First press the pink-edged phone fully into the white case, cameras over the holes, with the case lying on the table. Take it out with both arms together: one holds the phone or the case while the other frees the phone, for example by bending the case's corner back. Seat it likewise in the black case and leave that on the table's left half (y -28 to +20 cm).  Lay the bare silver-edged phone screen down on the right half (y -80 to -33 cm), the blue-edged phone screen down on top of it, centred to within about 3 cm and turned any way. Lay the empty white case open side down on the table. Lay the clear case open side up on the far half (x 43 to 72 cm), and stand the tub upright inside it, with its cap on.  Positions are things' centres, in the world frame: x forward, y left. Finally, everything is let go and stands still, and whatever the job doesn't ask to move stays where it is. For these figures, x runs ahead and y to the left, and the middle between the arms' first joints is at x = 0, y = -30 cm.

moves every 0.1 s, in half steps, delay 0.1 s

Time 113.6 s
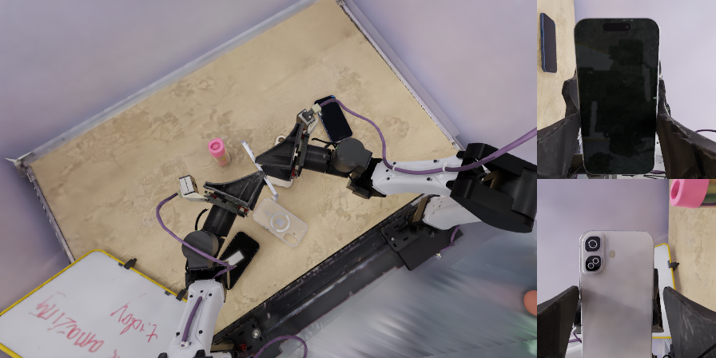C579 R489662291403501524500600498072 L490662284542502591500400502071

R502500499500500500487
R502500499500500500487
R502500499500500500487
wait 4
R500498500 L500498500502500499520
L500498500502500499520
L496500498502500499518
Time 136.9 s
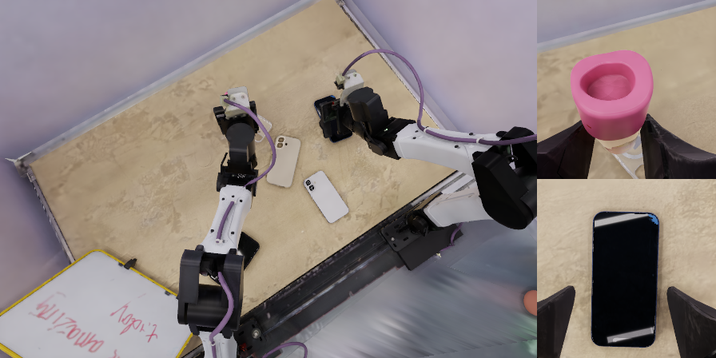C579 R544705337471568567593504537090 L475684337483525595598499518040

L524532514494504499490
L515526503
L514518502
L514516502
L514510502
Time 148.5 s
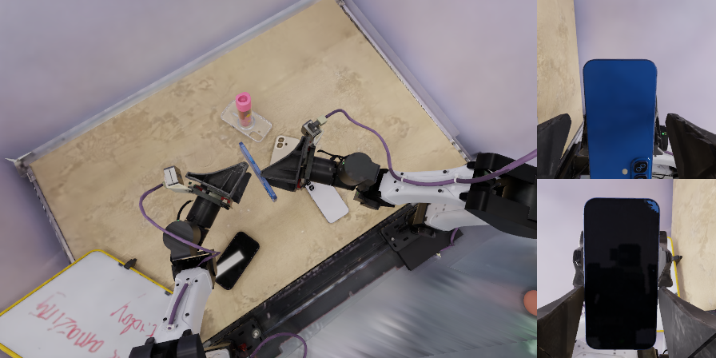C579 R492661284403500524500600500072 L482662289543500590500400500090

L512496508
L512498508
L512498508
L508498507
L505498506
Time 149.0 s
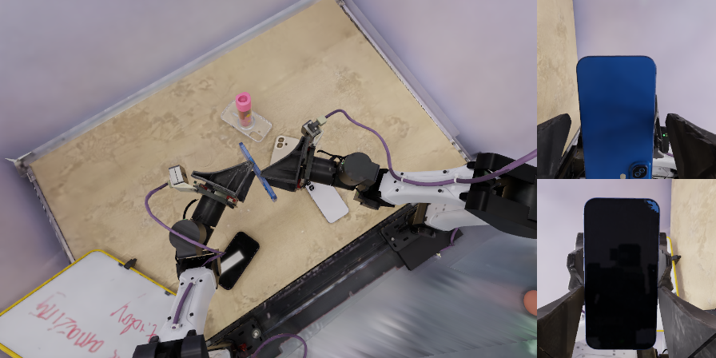C579 R492661284403500524500600499072 L485661289543500590500400500090

L499498506
L499498506
L499498506
L501498504
L501498504500498500468
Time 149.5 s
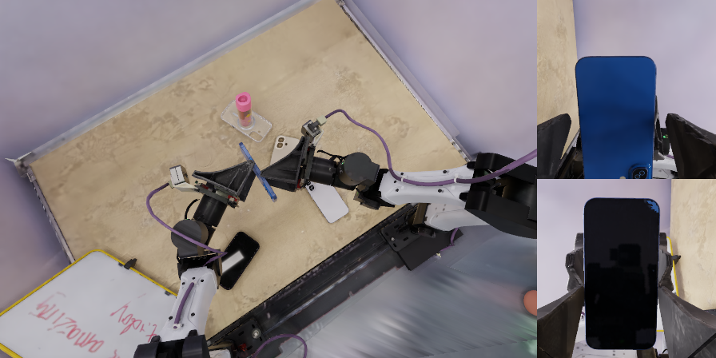C579 R492661284403501524500600499072 L485661289542500591500400500090

L500498503500498500468
L500498503500500500476
L498496501500500500487
L498496501500500500487
L498496501500500500487
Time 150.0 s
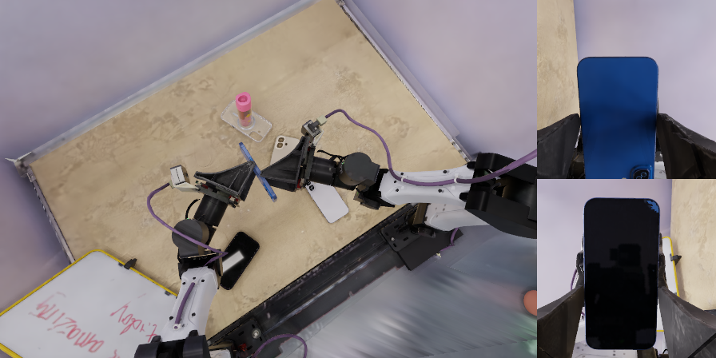C579 R492661284403500524500600499072 L485662290542500591501400500071

hold
hold
hold
hold
R500502500500500500519
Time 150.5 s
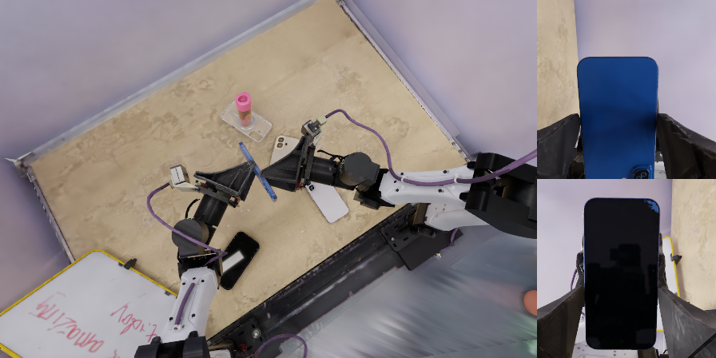C579 R492661284403500524500600499072 L485661290542501591501400500071

R499502498500500500519 L500496500
R503502500500500500518
R508506504 L500492500
R525508516 L495488497
R540510522 L487490493
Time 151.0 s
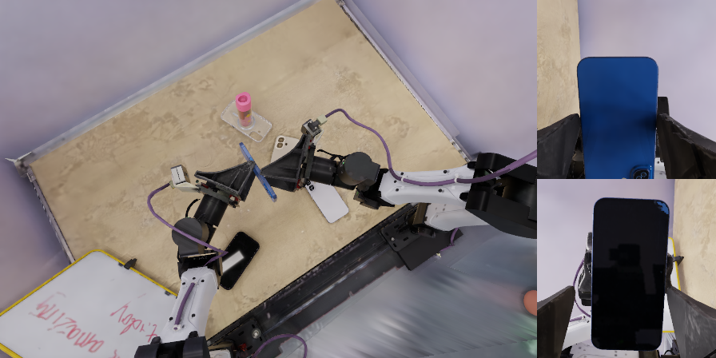C579 R492660284403499524499600500090 L485663290542502591500400502071

R562514533 L474490483
R574520536 L460494473
R557500534497496492500 L477506475499500508490
R536480530495492491500 L509520475492502516490
R516486513494490489500 L528528478488506514490
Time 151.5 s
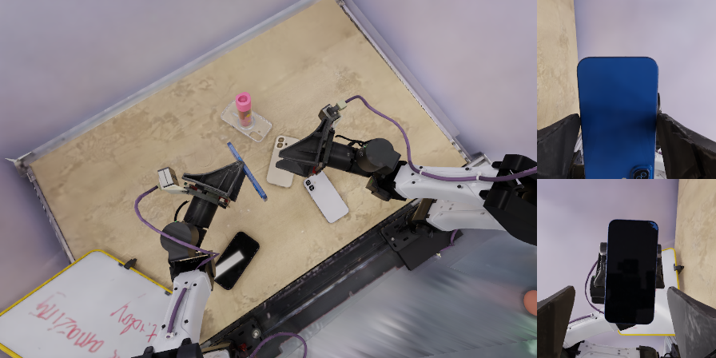C579 R502656294404495528495600502090 L479659289539500592502400499071

R506480518493490488500 L539544482481506518490
R504488525490492485500 L538556487476502521490
R505482539488494482500 L541562490473500527490
R505490529488496484500 L531550494479500522490
R504486528488494484500 L528542496480498523490
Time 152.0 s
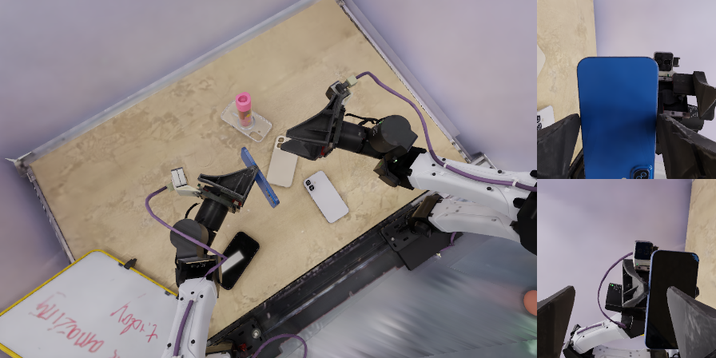C579 R504642300404492526493600505090 L486663287541512590514401507071

R504490528486494483500 L526536500481496525490
R505478542486494483500 L536536500481496528490
R506486533487496487500 L532526498486500521490
R505486529487494487500 L527528499485498522490
R504488530486494486500 L524534499481496525490
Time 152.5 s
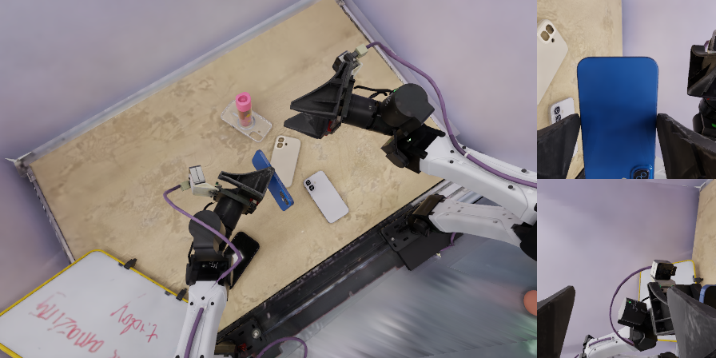C579 R505630307404492526494600506090 L493668286539526589528405516071

R505472542486496486500 L533532500480496529490
R503484536487496487500 L530524496486500524490
R498520520483496485500 L533528497484498528490
R492554509479494483500 L537538496479496535490
R491564507478496482500 L552540497474496541490
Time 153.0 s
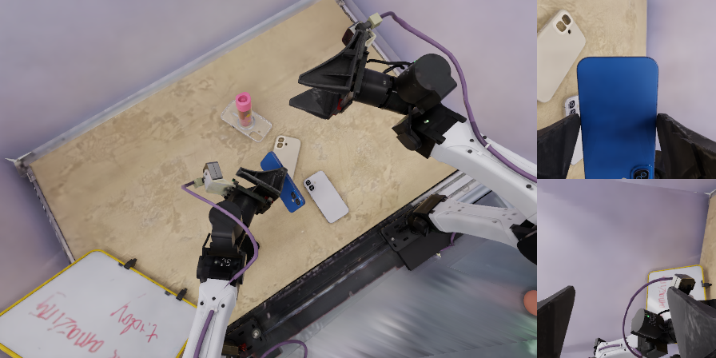C579 R507618312404491525493599508090 L499672286533540586541412525071

R489558509480498485500 L563544496469498545490
R492552509483498485500 L555560495466494547490
R492544509486498488500 L546582494460492552490
R497532505489498493500 L543594486457490555490
R498514501 L542592485458492556490
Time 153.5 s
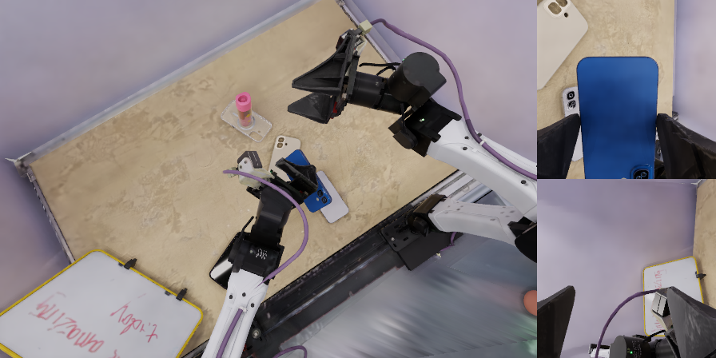C579 R506625313403499524499600501090 L515672287523556580561428533071

R502504499 L539584485459492555490
L536582484461492557490
L532586482459490558490
L528590478459490558490
L522598473458490559490
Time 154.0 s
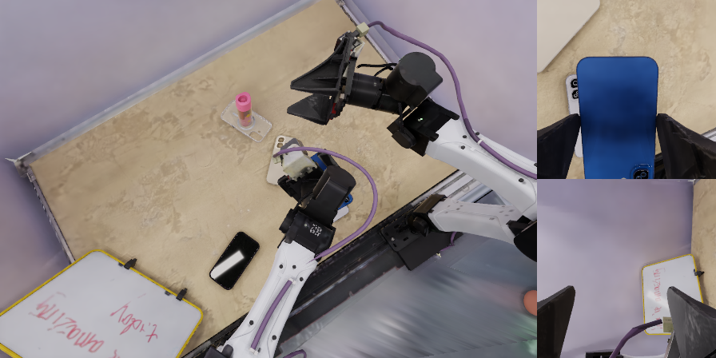C579 R506626313403501524500600499090 L529679288506573569578454543071

R502496499 L512602470459488561490
R503494500 L495608468460488562490
R500492500 L481610467462490561490
R500492500 L466594463467490552490
R500492500 L457582465475492540490
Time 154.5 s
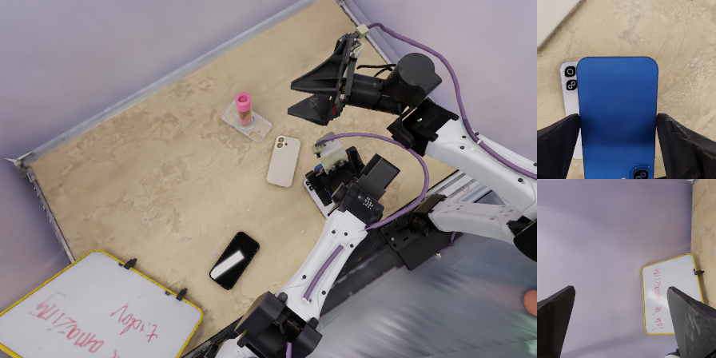C579 R506627313403501524500600498090 L539693288483582554586486550071

R500494500 L457568468482492529490
R502494499 L463558476489494522490
R502496499 L470562478489494519490
L470568478489494519490
L470568478489494519490
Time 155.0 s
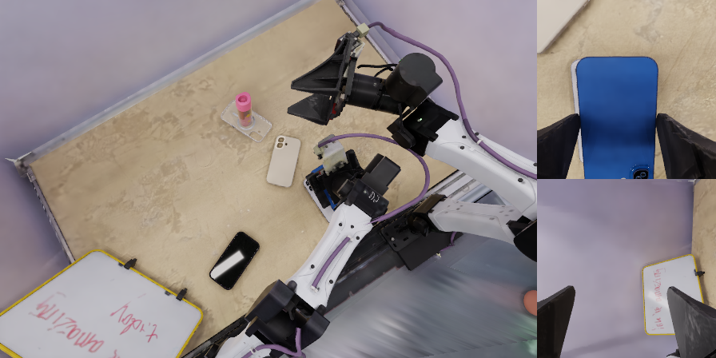C579 R506626313403500524500600499090 L537696287478583551586491551071

L471570480489496519490
L471570480489496519490
L474570480491496517490
L473568478491496517490
L473568478491496517490
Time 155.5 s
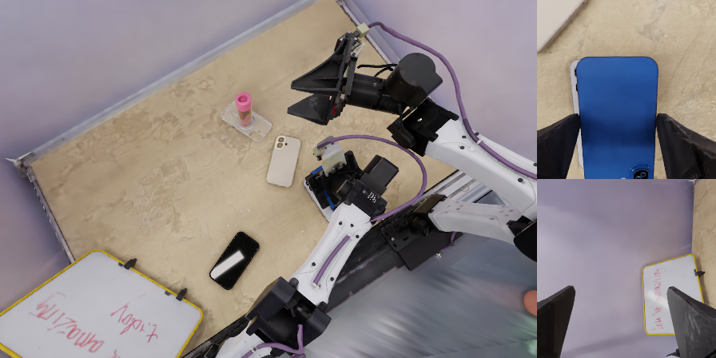C579 R506626313403500524500600499090 L537699287478583551585492551071

L471566480491496517490
L472562481491496517490
L474560480491496517490
L473558478491496517490
L473556478491496517490
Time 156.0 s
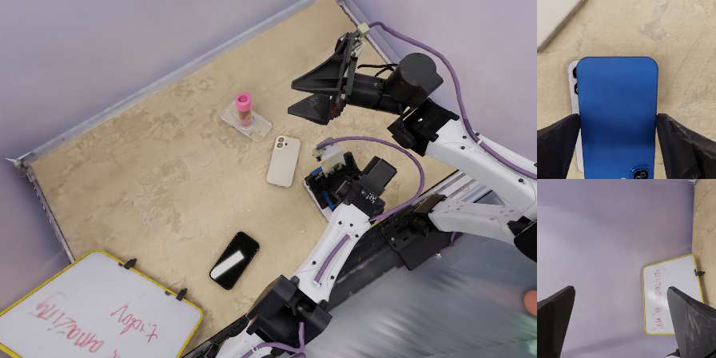C579 R506626313403500524500600499090 L537701287478583551585492551071

L473554478491496517490
L473552478491496517490
L474550480490496516490
L481534482492498512490
L488512489495498507490
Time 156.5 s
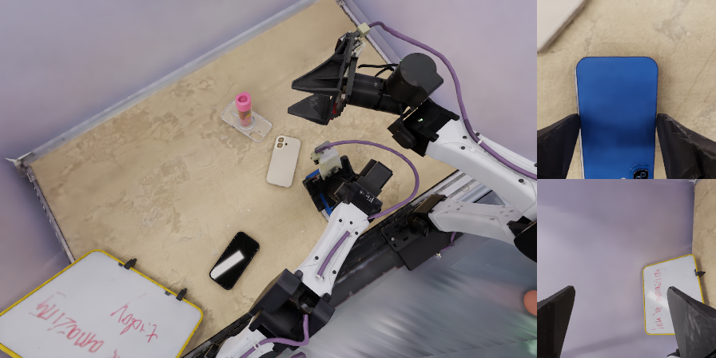C579 R506626313403500524500600499090 L534708285472583548585499553071

L494496492
L495496494
L496496495
L499494498
L500494500
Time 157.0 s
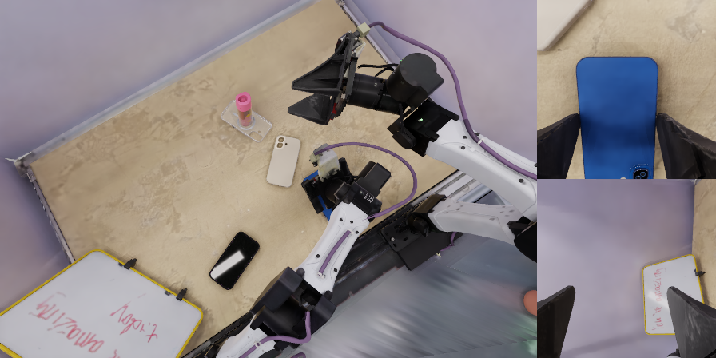C579 R506626313403500524500600499090 L533708285470583547585501553071

L503494500
L503494500
L503494500
L504494502
L504494502
L503496500
L504494502
L504494502
L504494502
L504496502
L502496503
L504496502
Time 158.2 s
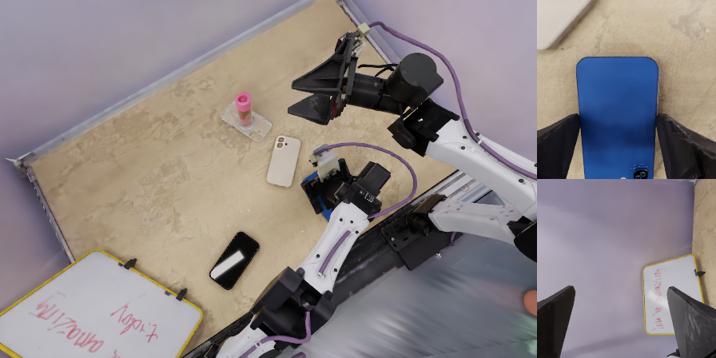C579 R506626313403500524500600499090 L533708284469583546585502553071

L504496502
L504496502500502497520
L504496502500502497520
L502496503502502499517
L502496503
L502484503
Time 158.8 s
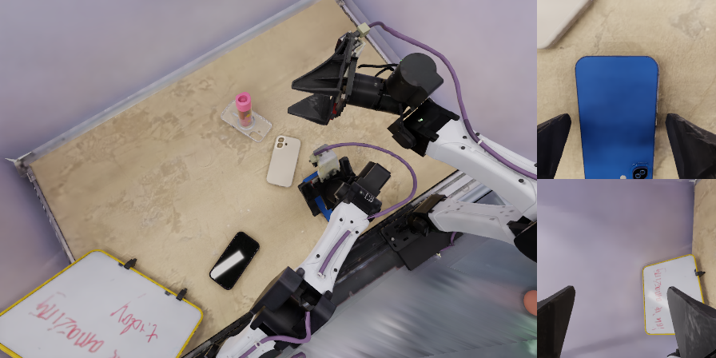C579 R506626313403500524500600499090 L533708284470583546585502553090

L502474503
L502448503
L500424500
L483418475
L465424449
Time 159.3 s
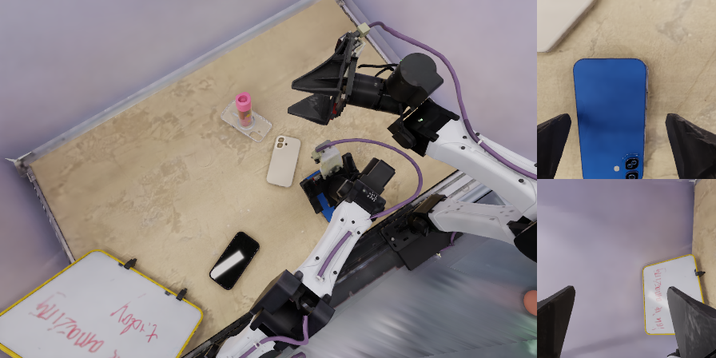C579 R506626313403500524500600499090 L535700286472583548585498553090

L442428414495500504500
L430434392492500506500
L425438383492500506500
L428438384492500506500
L446468415492498506500
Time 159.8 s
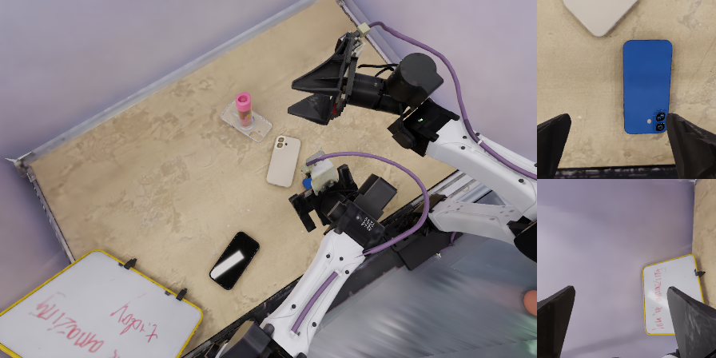C579 R506626313403500524500600499090 L524681270474582550585496552090

L466496448491498507500
L480524475490498510500
L485542481487498513500
L486542483489498512500
L488542484489498512500
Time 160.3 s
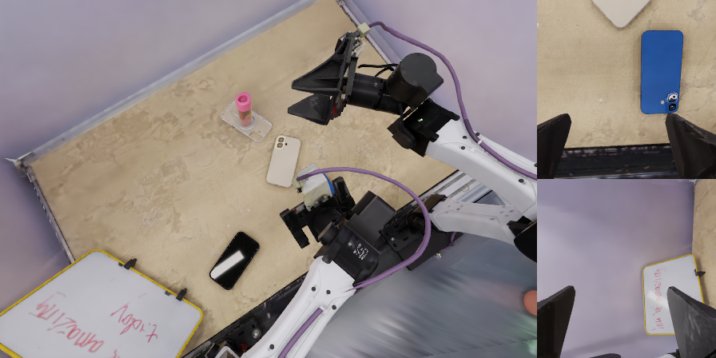C579 R506626313403500524500600499090 L522676265475582551585494552090

L489540486490498510500
L493530491492498509500
L495518497497500505500
L497504500
L500496503
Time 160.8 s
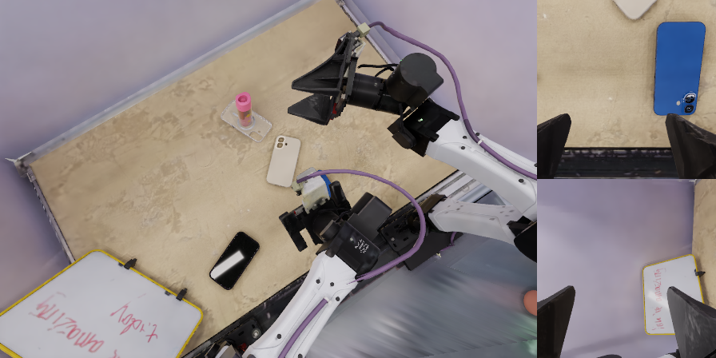C579 R506626313403500524500600499090 L520681263470584546585501553090

L501494504
L501492504
L501492504
L501492504
L501492504
L501494504
L501494504
L501494504
L501494504
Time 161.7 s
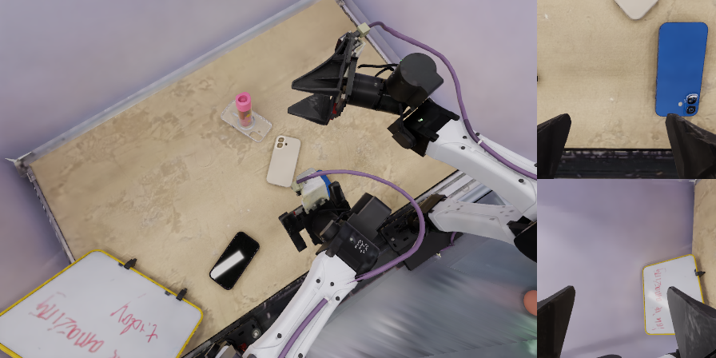C579 R506626313403500524500600499090 L520681263470583546585501553090

L501494502
L501496502
L500496500
L500496500
L500496500
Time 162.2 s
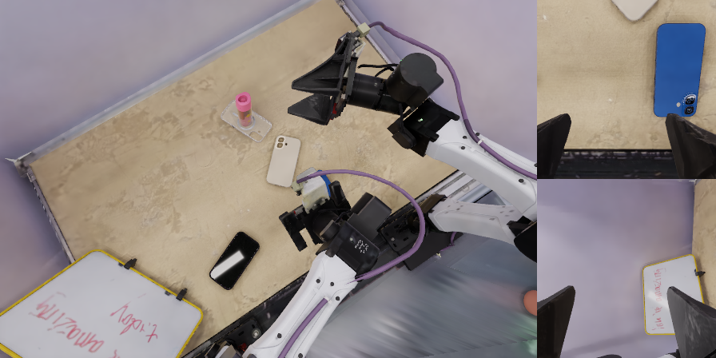C579 R506626313403500524500600499090 L520681263470583547585501553090

L500496500
L500496500
hold
hold
hold
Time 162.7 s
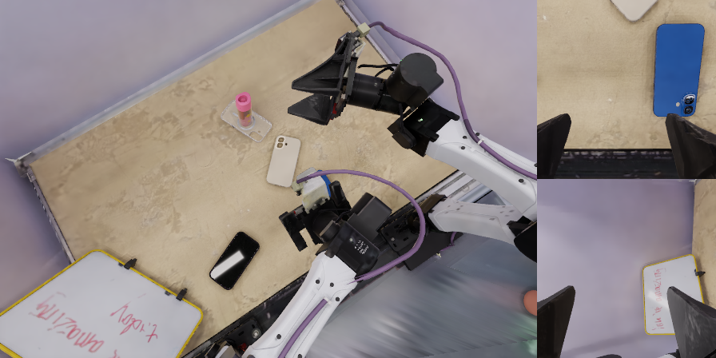C579 R506626313403500524500600499090 L520681263470583547585500553090

hold
hold
hold
hold
hold
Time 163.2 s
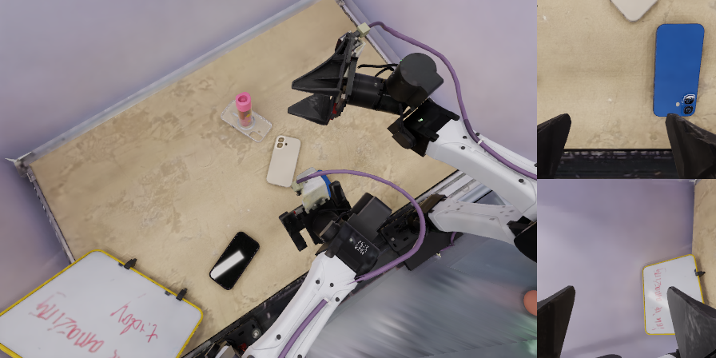C579 R506626313403500524500600499090 L520681263470583547585500553090

done
